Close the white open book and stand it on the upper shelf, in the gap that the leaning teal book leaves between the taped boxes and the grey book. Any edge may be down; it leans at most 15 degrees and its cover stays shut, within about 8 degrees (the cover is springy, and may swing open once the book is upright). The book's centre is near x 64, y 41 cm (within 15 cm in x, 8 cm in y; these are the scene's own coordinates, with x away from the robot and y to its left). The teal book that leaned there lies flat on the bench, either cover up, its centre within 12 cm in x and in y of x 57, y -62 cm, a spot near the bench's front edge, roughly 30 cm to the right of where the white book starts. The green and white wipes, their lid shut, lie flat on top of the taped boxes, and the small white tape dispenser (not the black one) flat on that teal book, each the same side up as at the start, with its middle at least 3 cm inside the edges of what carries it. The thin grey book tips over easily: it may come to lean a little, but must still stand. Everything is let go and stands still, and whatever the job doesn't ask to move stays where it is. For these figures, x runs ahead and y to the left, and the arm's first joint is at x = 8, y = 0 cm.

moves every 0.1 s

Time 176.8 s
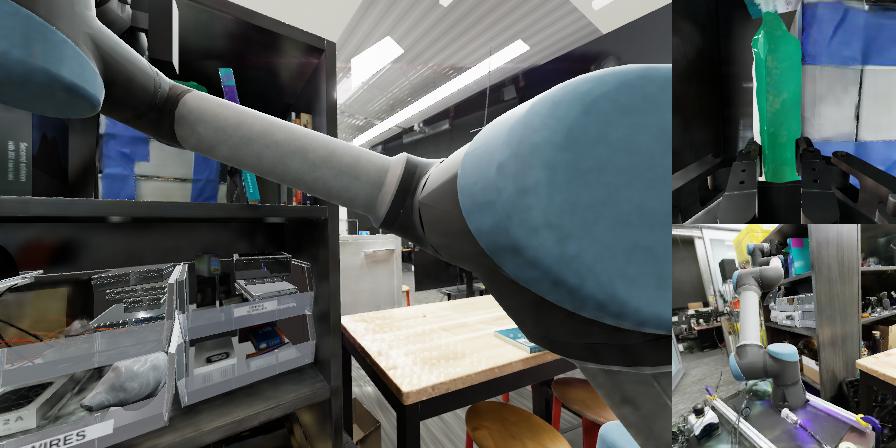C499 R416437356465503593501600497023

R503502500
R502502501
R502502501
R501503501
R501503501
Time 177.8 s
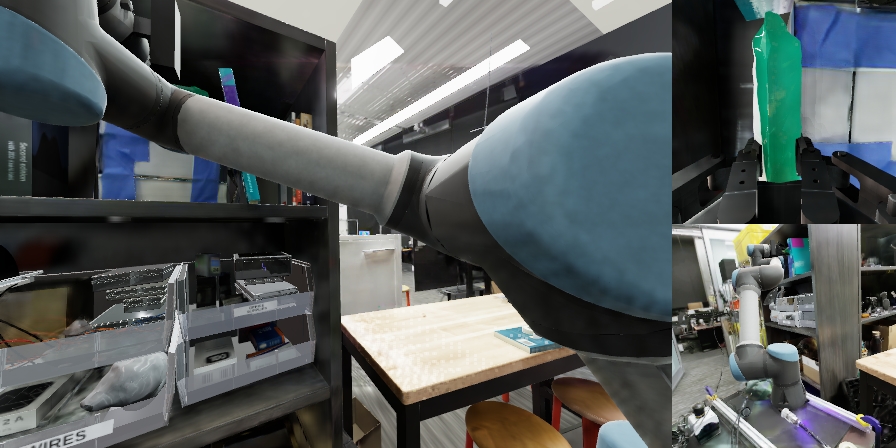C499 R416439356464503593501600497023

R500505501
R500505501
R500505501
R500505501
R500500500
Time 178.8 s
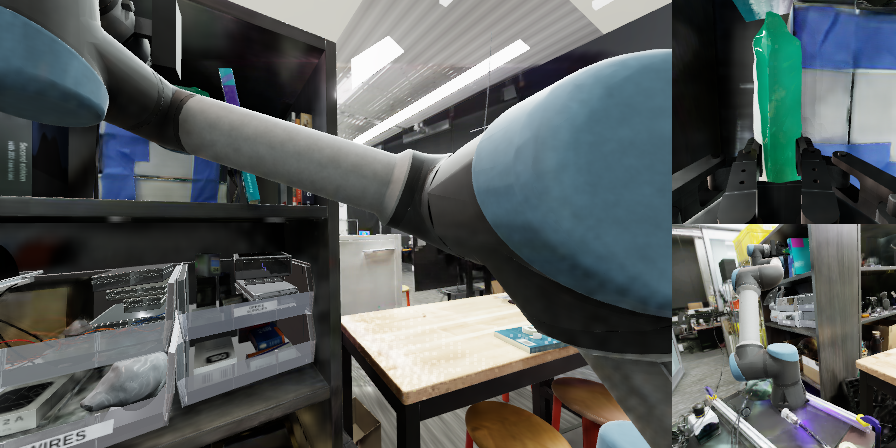C499 R417439356464503593501600497023

hold
hold
R500501500500500501540
R500501500500500501540
R500501500500500501540
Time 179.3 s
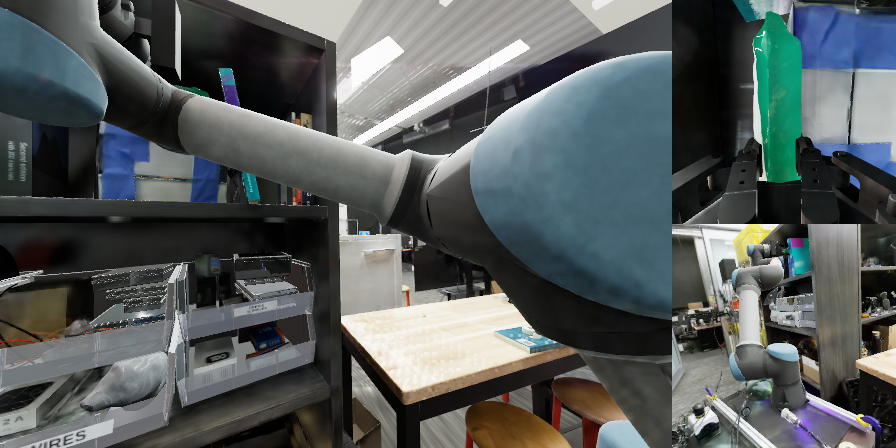C499 R417439356465503593501600497026

R500501500500500500540
R499501500500500500540
R499501500500500500540
R499501500500500500529
R499501500500500500522
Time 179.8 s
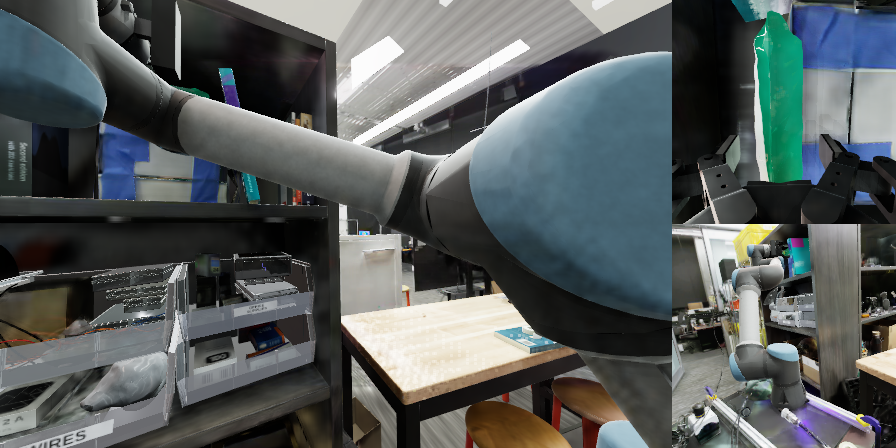C499 R416439356465503594500600497072

R500501500500500500518
R500500500500500500508
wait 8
R502500494
R504500489
R506500484
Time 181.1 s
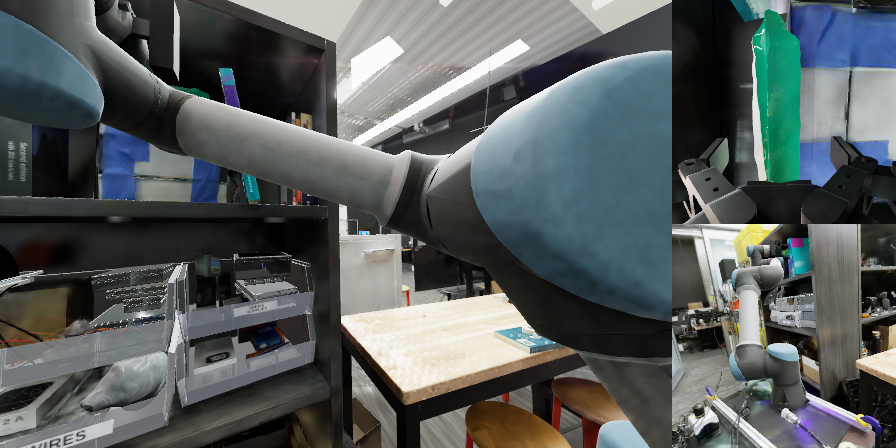C499 R416440355465503594501600497085

R508499480
R510498478
R511497477
R515486467500495500500
R519476456500490500500
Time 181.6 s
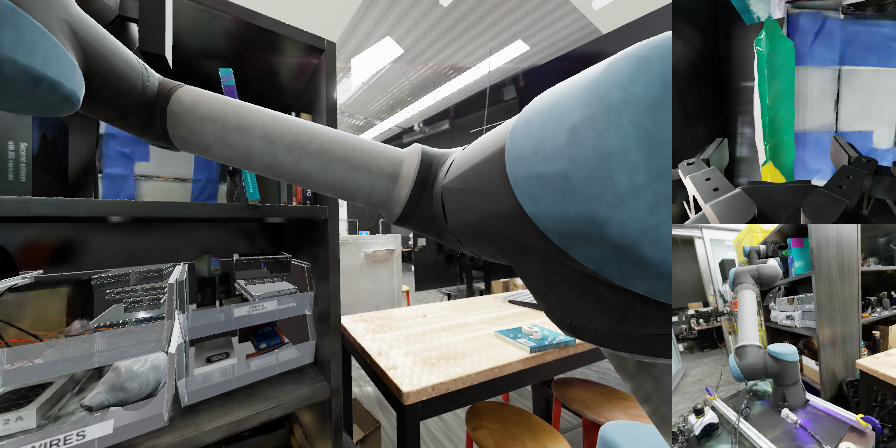C499 R419439348464503593501600497085

R522466447500485501500
R524460440500482501500
R525457437500480501500
R526456435500479500500
R520466450500484500500
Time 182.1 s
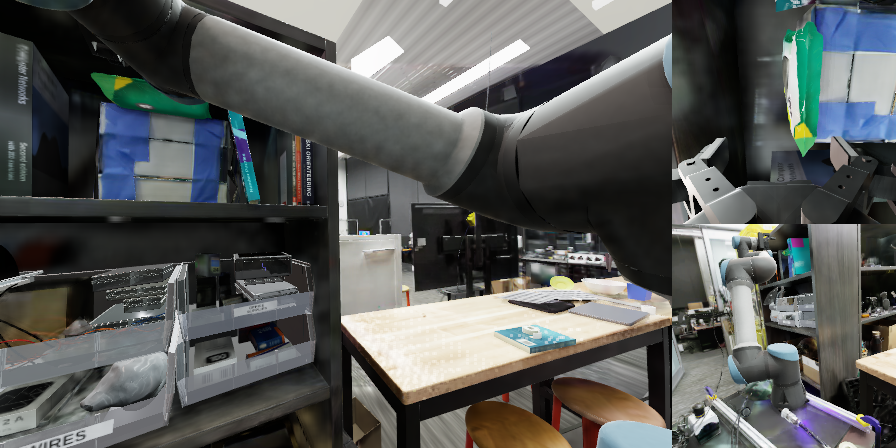C499 R425429331448503585501600497085

R515476466500489500500
R510485480500493500500
R506491490500497500500
R504494495
R503496498
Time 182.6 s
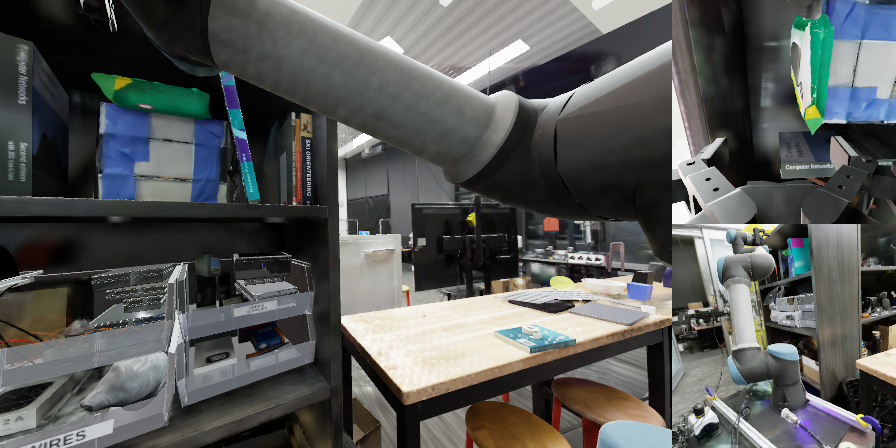C499 R427425325442503581502600497085

R503497499
R502497500
R502498500
hold
hold
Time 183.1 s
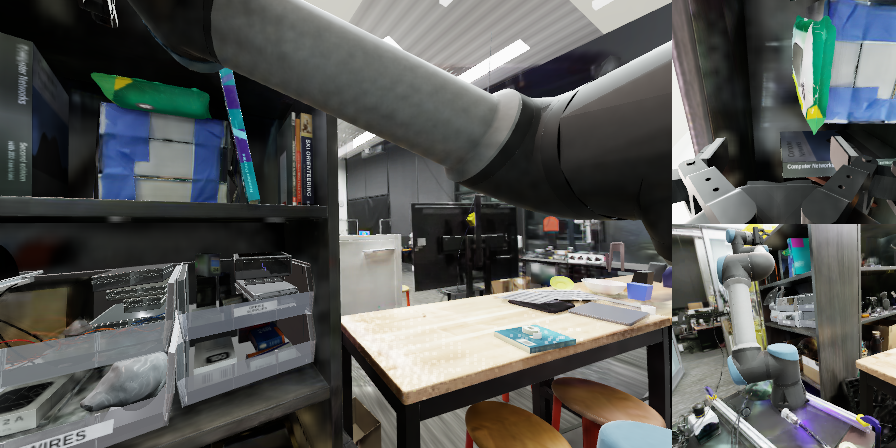C499 R428424324442503581501600497085

hold
hold
hold
hold
hold
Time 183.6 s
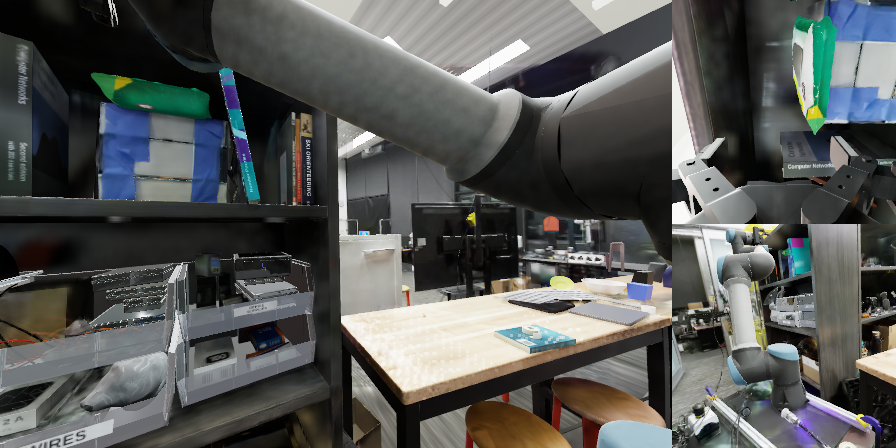C499 R428424324442503581501600497085

hold
hold
hold
hold
hold
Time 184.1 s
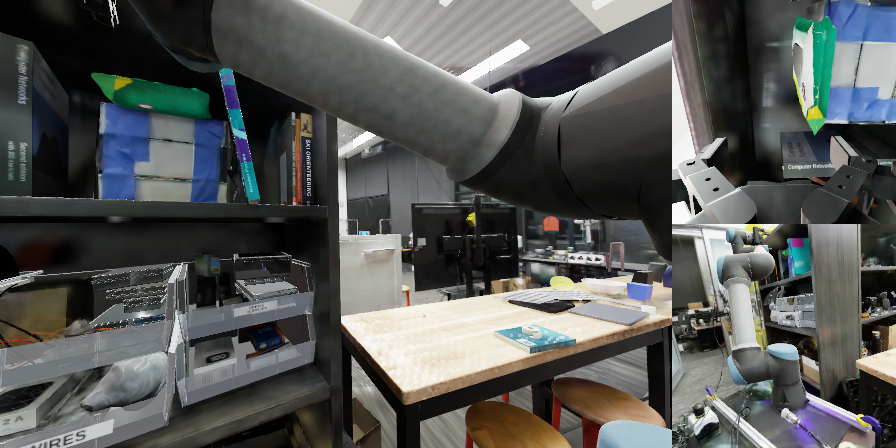C499 R428424324442503581501600497085

done
